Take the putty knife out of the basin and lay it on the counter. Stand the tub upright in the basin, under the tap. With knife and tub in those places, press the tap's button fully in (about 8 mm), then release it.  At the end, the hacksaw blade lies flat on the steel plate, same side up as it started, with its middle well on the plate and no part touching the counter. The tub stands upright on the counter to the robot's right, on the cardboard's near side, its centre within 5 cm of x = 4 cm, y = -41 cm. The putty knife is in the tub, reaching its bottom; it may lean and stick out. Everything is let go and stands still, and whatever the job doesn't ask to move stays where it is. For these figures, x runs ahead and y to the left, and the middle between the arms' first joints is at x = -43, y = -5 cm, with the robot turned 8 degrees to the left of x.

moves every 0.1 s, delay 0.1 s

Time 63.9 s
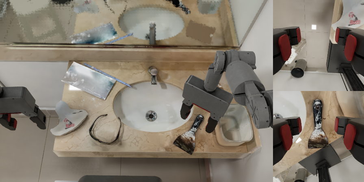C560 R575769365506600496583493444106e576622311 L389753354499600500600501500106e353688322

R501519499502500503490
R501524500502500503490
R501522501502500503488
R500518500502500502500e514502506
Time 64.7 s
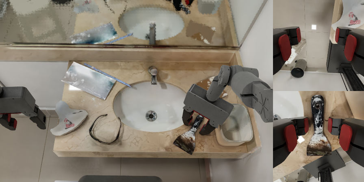C560 R576782365501600500582499443047e582623315 L389753354499600500600501500106e353688322

R500504501500500500480
R500504500500500500483
R500504499500500500490
R499503500
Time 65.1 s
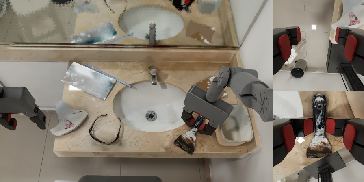C560 R576783365501600500582499443013e582624315 L389753354499600500600501500106e353688322

R500501501
hold
hold
hold
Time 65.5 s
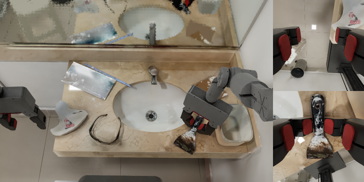C560 R576784365501600500582499443010e582624316 L389753354499600500600501500106e353688322

R500500501
R500500501
R501500500e506500502
R501500501e506500502
R501495501
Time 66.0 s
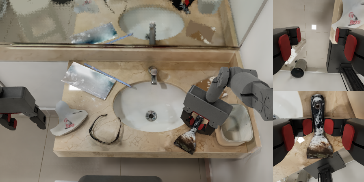C560 R576784365500600499582499443010e583624316 L389753354499600500600501500106e353688322

R500489501
R500481500
R500475501
R501480501
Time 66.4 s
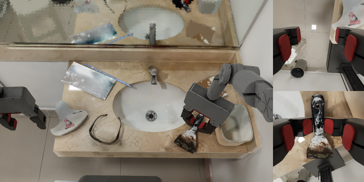C560 R575778365500600499582500443010e583622314 L389753354499600500600501500106e353688322

R501485500
R501492501
R501498501
hold
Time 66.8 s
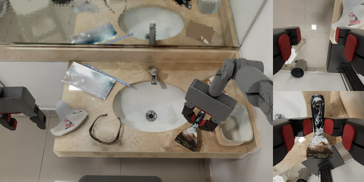C560 R575773365500600500582500443010e583619311 L389753354499600500600501500106e353688322

hold
hold
R501487500
R502474500
R504456500501500499500
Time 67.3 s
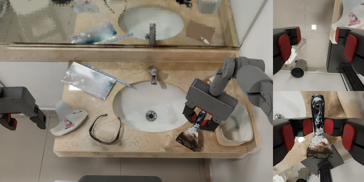C560 R576768365500600499582499443010e583616308 L389753354499600500600501500106e353688322

R506443500501501498500
R515442499504506494500
R525449498506511489500
R534453497509515483500
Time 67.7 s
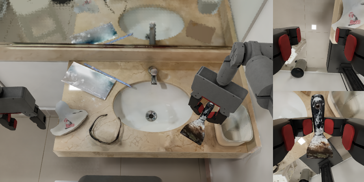C560 R581747364507600503578497438010e580609298 L389753354499600500600501500106e353688322

R540458495511518480500
R542464495511520479500e462503470
R541468496511520478500e466510481
R542476496511520478500
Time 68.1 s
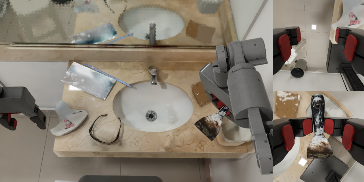C560 R600729362542590512551487415010e563609285 L389753354499600500600501500106e353688322

R540483496512519478500
R539488496512519478500
R538493495511520478500
R533500497509517481500
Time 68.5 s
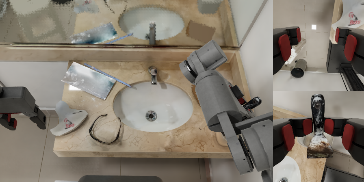C560 R616723360571570509519492402010e556617291 L389753354499600500600501500106e353688322

R528507496507515483500
R519517497505511488500
R513526498504507491500
R503534499503504495500
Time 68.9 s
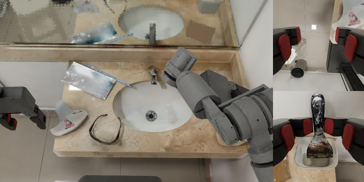C560 R624728359583556501503498400010e556628305 L389753354499600500600501500106e353688322

R498542500
R495541500
R494540500
R496531501
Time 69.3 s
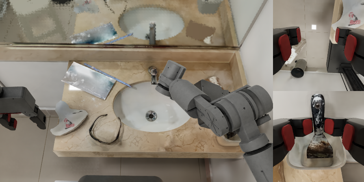C560 R623745358585553500500500400010e557640314 L389753354499600500600501500106e353688322

R497523501
R499515501e508515512
R500509501e509510511
R499505500
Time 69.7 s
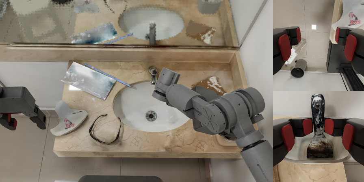C560 R621754358584554500500500400010e558647319 L389753354499600500600501500106e353688322

hold
hold
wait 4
R500500500500500500505
R500500500500500500505
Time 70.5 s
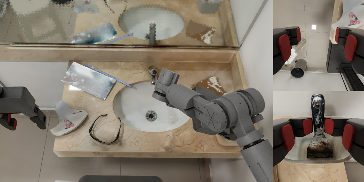C560 R621755358585553500500500400010e559648320 L389753354499600500600501500106e353688322

R499500500500500500512
R497500500500500500512e507505507
R497499500500500500518e509505508
R496499500500500500522
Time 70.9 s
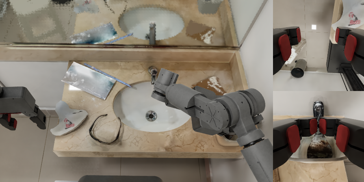C560 R620754358584553500500500400017e560648321 L389753354499600500600501500106e353688322

R497498500500500500518
R496498500500500500520
R494496500500500501523e505501504
R492494500499500502527e508497504
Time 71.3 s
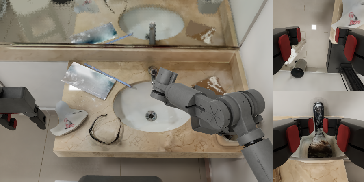C560 R619753359584554500500501400050e561648321 L389753354499600500600501500106e353688322

R486484501500500505534
R478477500500500509538
R477472498500500514517
R479468498500500517510
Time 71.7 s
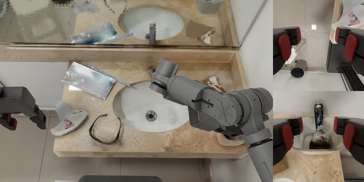C560 R611745358577564500500500400104e569636319 L389753354499600500600501500106e353688322

R480467498500500520500e549447483
R481464498501501522500e558450479
R485473496500501519500
R488479499500500513500
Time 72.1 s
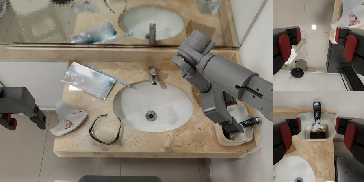C560 R604732357558582500499500400106e584618313 L389753354499600500600501500106e353688322

R495490499500500506500
R498498500
hold
hold
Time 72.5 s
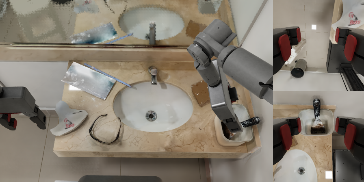C560 R602728357550586500500500400106e591613309 L389753354499600500600501500106e353688322

hold
R486502506501493500493
R471505511501485499493
R452508518502475497491
R440510525504468496490
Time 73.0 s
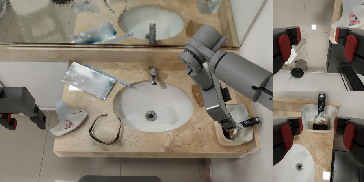C560 R591731361551585512520502402091e585613307 L389753354499600500600501500106e353688322

R433510527504465496482
R434510526503466496491
R435511527504467496507e471501485
R436511527504467496483e476501487
